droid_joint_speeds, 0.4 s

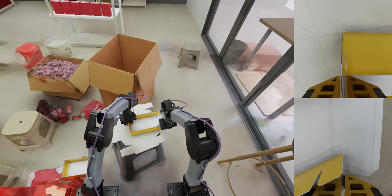R joints 11 107 66 -37 0 2, 361 -159 520, 20 3 -98, 16 -99 0, 0. L joints -20 128 99 -65 2 -31, 386 84 525, -6 -1 -100, 18 -98 0, 3. Camera -65 -1 1345, 63 -4 -77, -5 -100 2

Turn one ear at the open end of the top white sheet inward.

[0.11, 0.19, 0.31, -0.08, 0.07, 0.12, 1.00, 0.00, 0.00, 0.01, 0.01, 0.00, 0.01, 1.00]
